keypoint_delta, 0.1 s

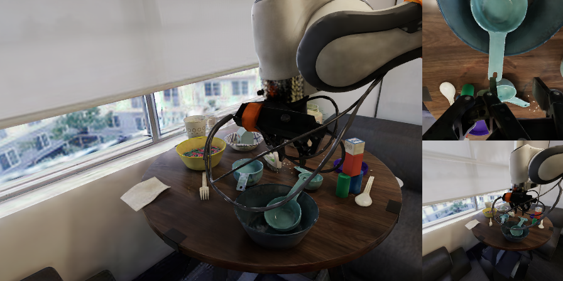R 161 280 519, 17 96 22, -74 -2 67, 46. Camera 423, -3 39 92, 100 9 0

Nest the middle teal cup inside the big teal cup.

R508501491495500508506496507
